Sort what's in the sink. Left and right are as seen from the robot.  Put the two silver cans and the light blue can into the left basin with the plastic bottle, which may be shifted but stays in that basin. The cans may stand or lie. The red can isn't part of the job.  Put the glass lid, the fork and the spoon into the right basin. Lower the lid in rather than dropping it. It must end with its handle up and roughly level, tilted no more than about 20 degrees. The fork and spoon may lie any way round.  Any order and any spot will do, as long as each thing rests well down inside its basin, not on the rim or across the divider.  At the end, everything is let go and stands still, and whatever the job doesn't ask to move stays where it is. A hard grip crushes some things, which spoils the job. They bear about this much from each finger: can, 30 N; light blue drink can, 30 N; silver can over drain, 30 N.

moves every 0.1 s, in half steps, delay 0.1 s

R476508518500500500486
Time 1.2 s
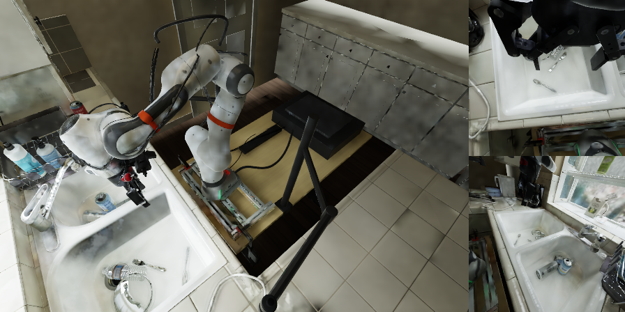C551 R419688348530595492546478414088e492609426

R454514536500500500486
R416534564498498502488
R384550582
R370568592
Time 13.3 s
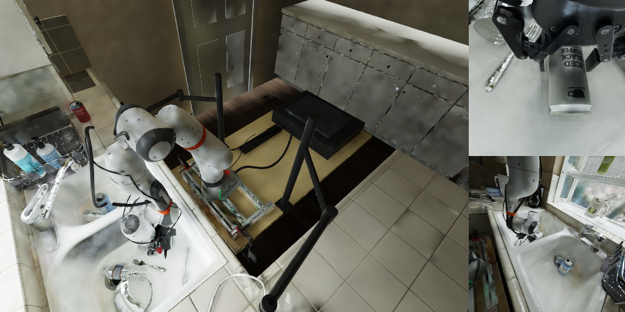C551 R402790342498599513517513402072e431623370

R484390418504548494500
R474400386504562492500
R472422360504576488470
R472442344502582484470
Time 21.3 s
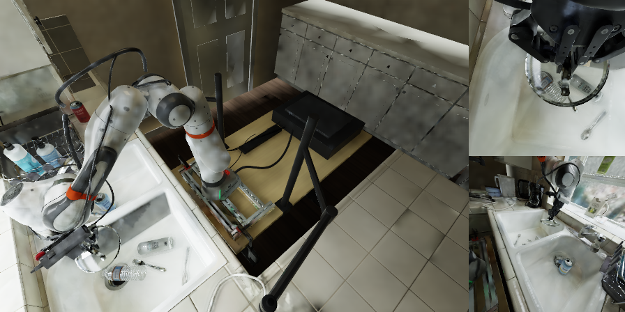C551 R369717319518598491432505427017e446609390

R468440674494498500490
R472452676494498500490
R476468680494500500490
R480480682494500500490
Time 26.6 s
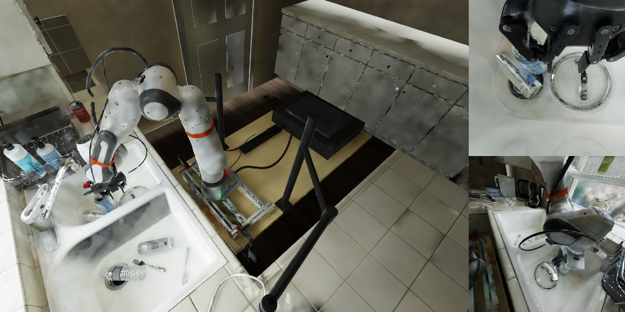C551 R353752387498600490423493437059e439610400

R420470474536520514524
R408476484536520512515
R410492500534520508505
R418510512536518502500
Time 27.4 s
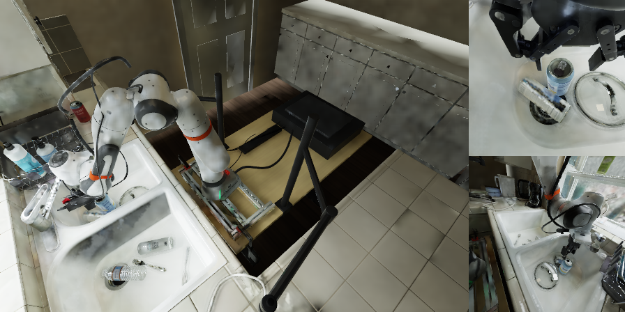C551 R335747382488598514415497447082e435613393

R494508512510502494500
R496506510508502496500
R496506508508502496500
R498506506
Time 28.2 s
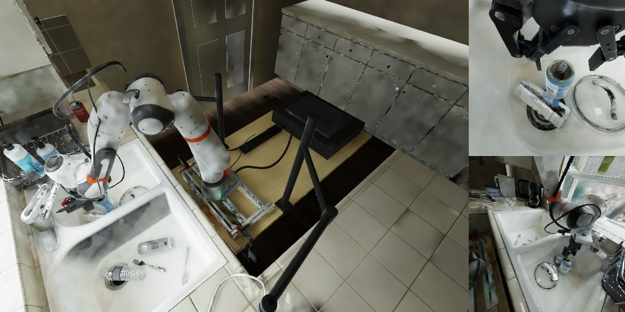C551 R334748384491598519415502448082e432615390

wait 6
R498530506498500502500
R490560510
R488588514
R484606516
R484598512
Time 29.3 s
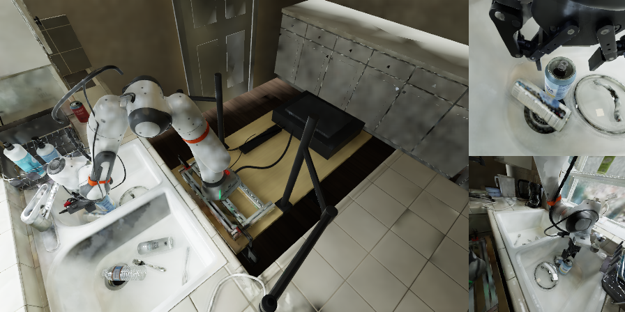C551 R334757387491597521414503448082e428618387

R484582506496498504500
R484552498494498504500
R484528492494498504500
R484514490492498504483
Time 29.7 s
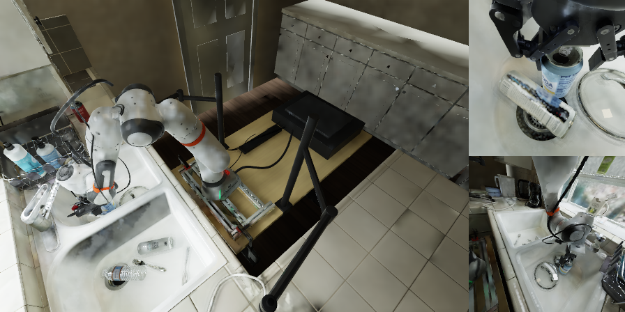C551 R334765388491597522414504448082e423621385

R486508490492498504483
R488508490492498502485
R490508492492498502495
R492510494
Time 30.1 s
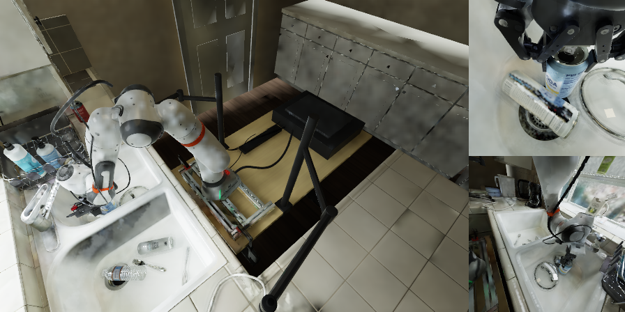C551 R333765387490598520415502448066e423622385

R496510498
R508492500
R522472502
R540438502
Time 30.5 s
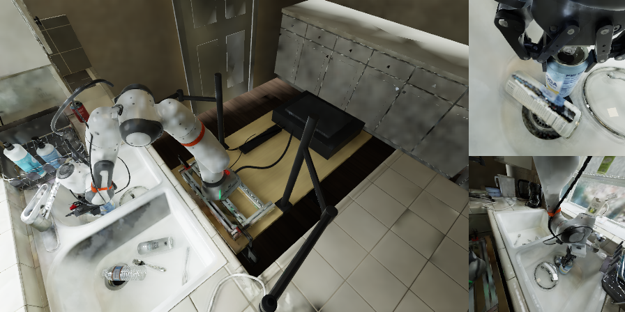C551 R332765387489598518415500448066e424621386

R560402504
R572382506
R582374510
R572406510
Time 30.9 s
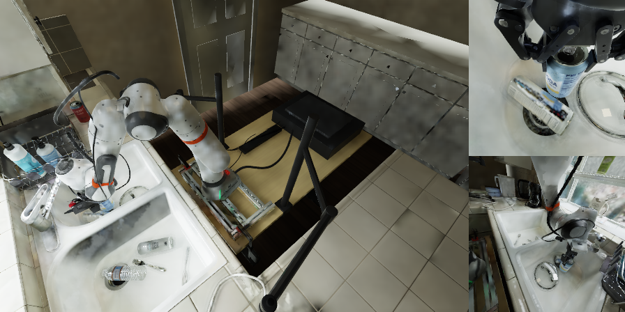C551 R336752386488598517416499446066e431615390

R558438512
R544468512504504496500
R534484512506504496500
R528490510506504498500
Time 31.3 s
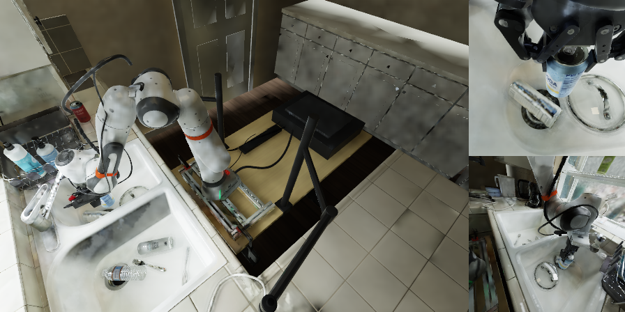C551 R340747386488598516416498446066e437611394

R524490510506504498500
R520488508
R514488506
R508490504
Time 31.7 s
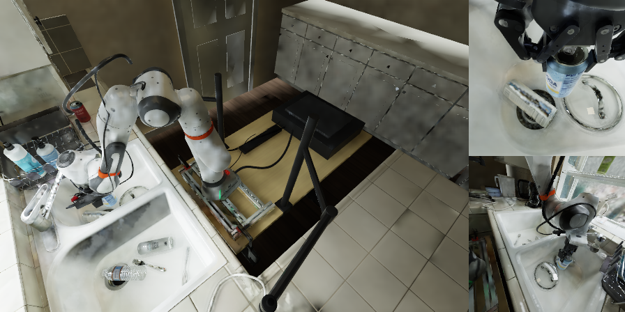C551 R342747388490598518415501448065e438611395

R504494502
hold
hold
R496504498
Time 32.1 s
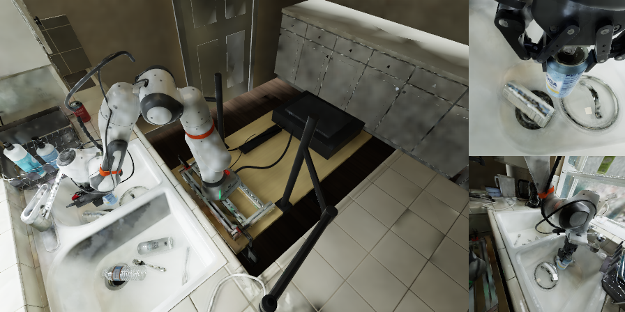C551 R343746388490598518415501448065e440610396

R496502498
R496502500
R496502500
R496502500
R496502500
R496502500
R496502500
R496472496
R498442492
R506396472500498500500
R514358452
R526338428498496502500
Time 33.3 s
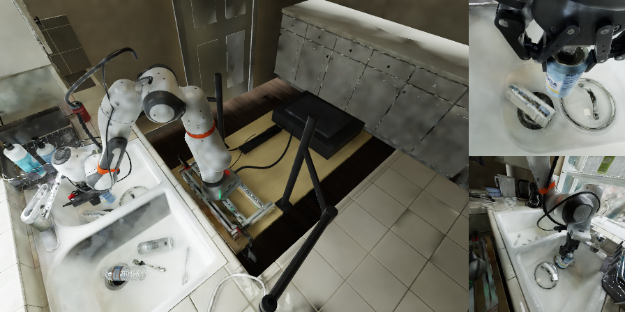C551 R342737385490598519415502447065e444608399

R536334410496494502500
R546348396496494500500
R552362388498494500500
R556388376
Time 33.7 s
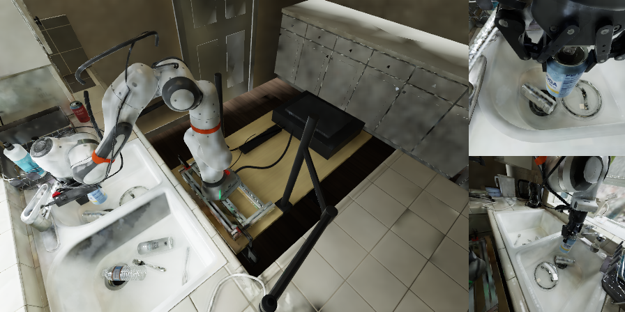C551 R348713371489598518417500445065e454605404

R560408364498494500500
R564444352498494498500
R568470346498494496500
R572512344496496494500
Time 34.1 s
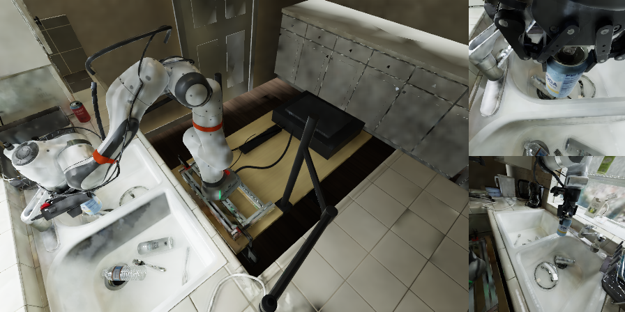C551 R357701350486598518419499442065e459604404

R570542344496496494500
R566576352496496494500
R558598354496498494500
R550616360494498494500
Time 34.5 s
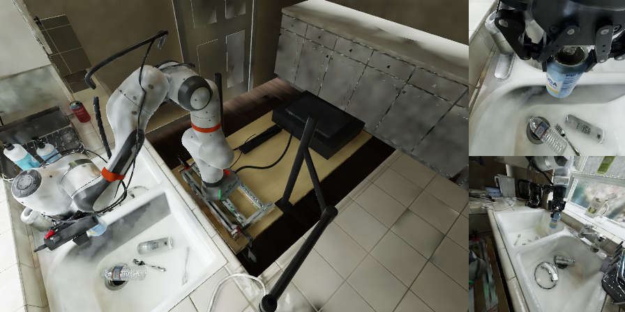C551 R368708329487598518421500439065e456605397

R546626364494498494500
R542636370494500496500
R540640374494500496500
R536646380494500496500
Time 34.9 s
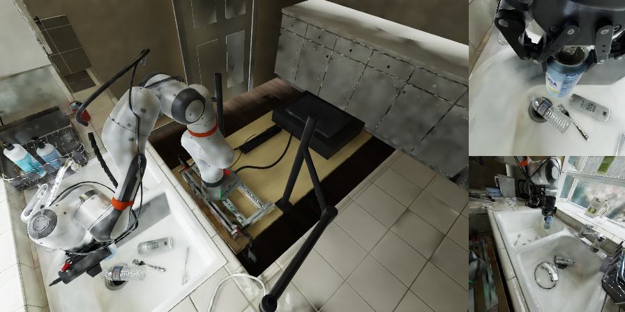C551 R376727312487598517422501438065e450609384

R534650386494500496500
R528658394494500496500
R524664400494502496500
R518660416494502498500
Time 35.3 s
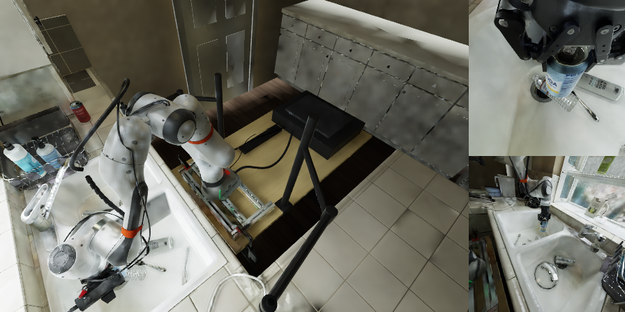C551 R382749299488598517422501437065e444617370

R512656428494502498500
R504632448
R496610462
R492582472
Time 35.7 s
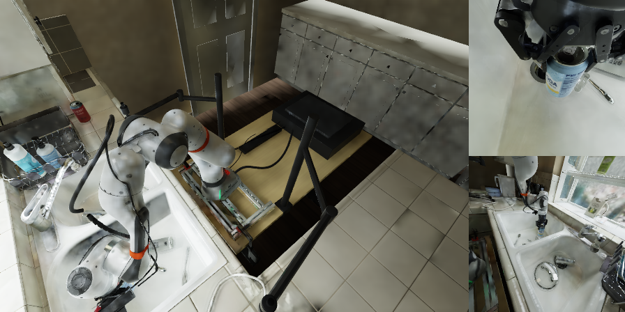C551 R385770293489598517422502437065e439627359

R492562476
R492538480
R492520482
R492510484
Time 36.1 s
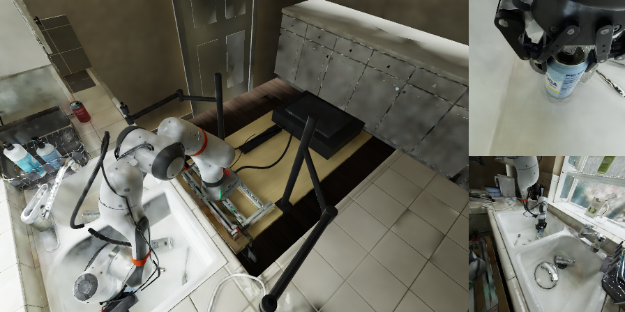C551 R385777292489598517422502437065e437632354

R492504486
R494504488
R496506488
R498506490
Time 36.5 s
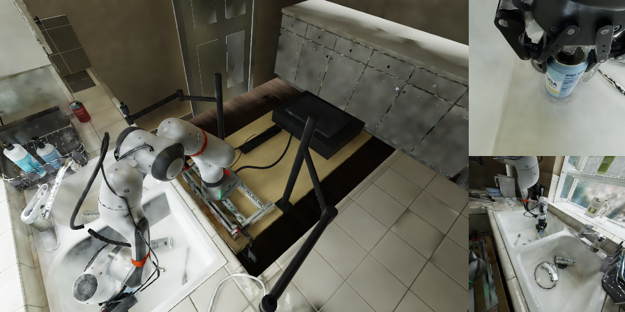C551 R384776291489598516422501437065e436632354

R500506494
R500506496
hold
hold
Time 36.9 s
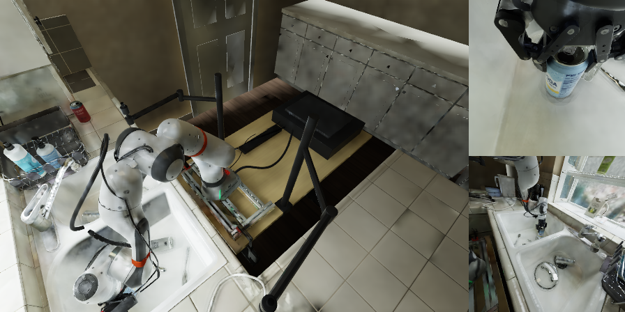C551 R383777290488598515422500437065e436633354

hold
hold
hold
hold
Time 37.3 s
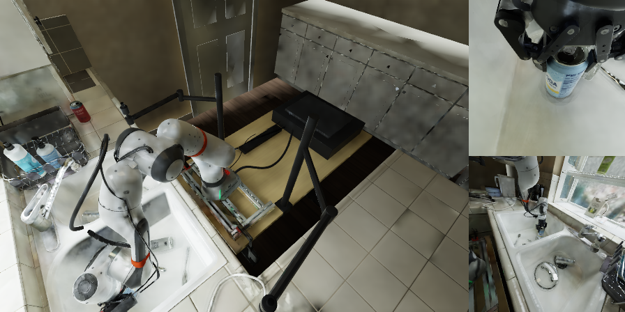C551 R383777290489598515422500438065e436633354

R502498500500498500515
R502498500500498500515
R504474498500498500514
R506450494
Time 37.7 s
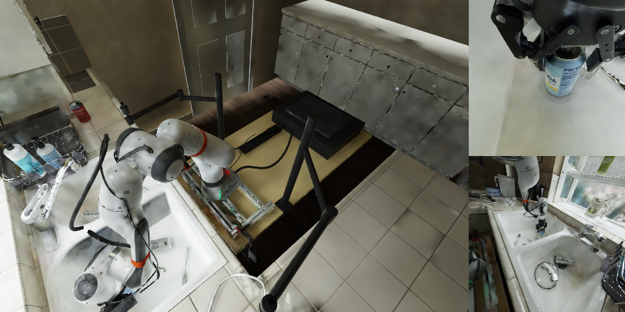C551 R384777290489598514422500438081e437632354

R518414496500504500500
R532382500502510498500
R576384532504524492500
R614398560504538486500
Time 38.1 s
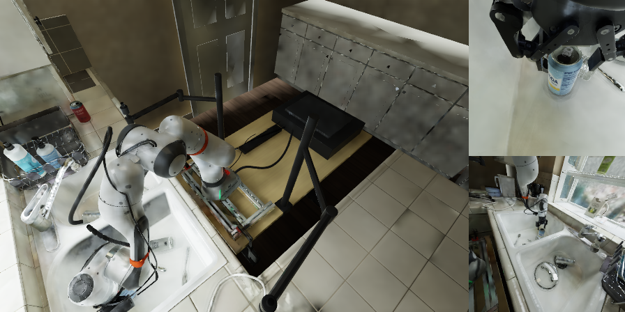C551 R386767287490599513419499441081e440628357

R644446590502548480500
R658484610502552476500
R660518618500552476460
R654536616498550478460
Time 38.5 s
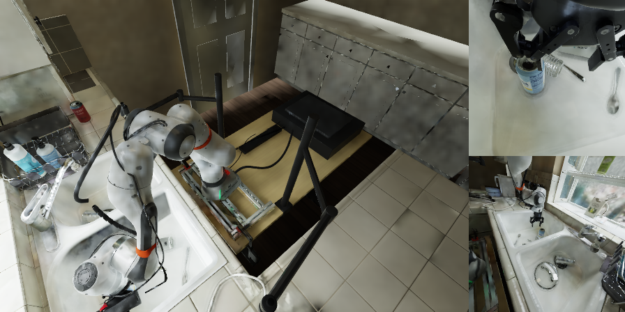C551 R406763296504599514408510462079e445620364

R648546606494548482460
R646552600494546484460
R634550588496542490469
R622548578496538494478
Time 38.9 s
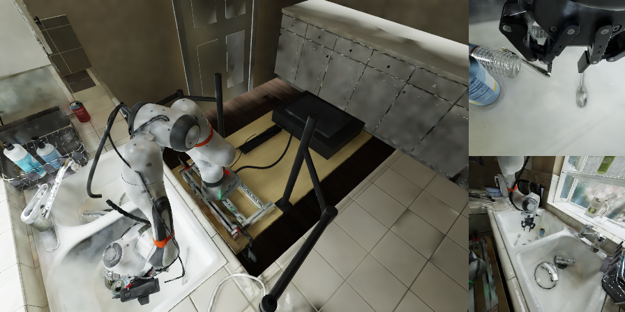C551 R429774310518598509403519486035e448617367

R594542558498532498488
R574538544500526500500
R544522528500516502500
R524512516500510502500
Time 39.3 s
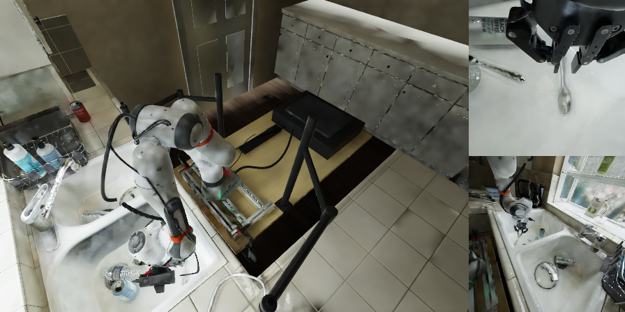C551 R439780315519598506402520496027e450617366

R512502508
R508498504
R508496504
R508496504
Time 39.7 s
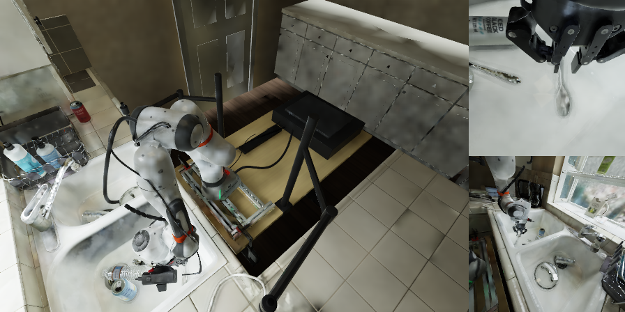C551 R440780315519598506402519498027e450618365

R508496506
R506496506
R502496504
R500494504
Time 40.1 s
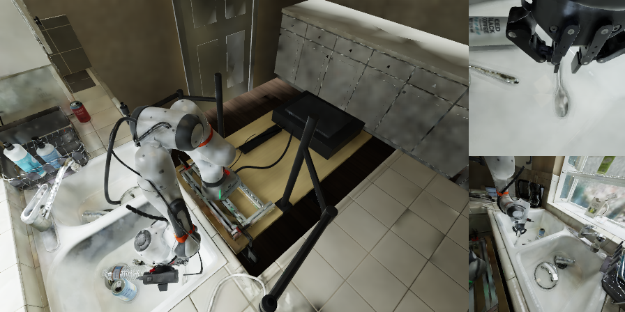C551 R441781316519598506402519499027e450617366

R498494502
R498494502
R498496500
hold
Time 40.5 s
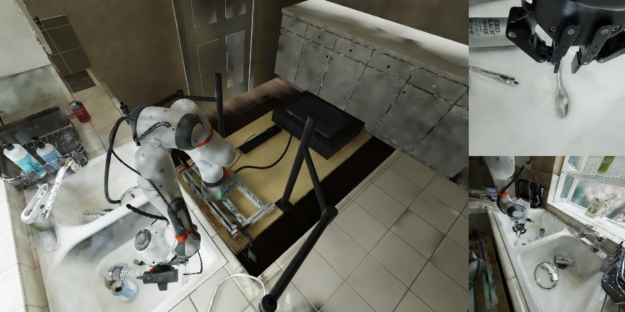C551 R441780316519598505402519499027e450617366

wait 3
R500526500
R500550500502496498500
R502566500
R504576498
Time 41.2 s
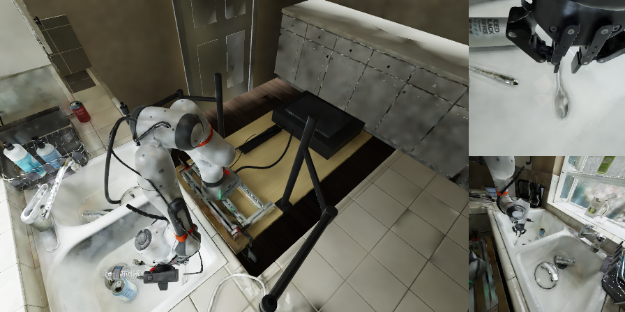C551 R441782317519598506402519499027e449619364

R502570494
R502560490
R500550488
R498544486
